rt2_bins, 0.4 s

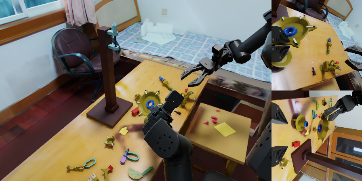R 398 -266 163, 44 82 -37, 90 -39 19, 52. L 420 11 158, 44 -70 -55, -84 -11 -53, 7. Camera 149 592 760, 43 -66 -61, -84 -55 0

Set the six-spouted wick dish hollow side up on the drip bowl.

0 129 128 129 128 128 128 132 125 125 120 181 108 124 255
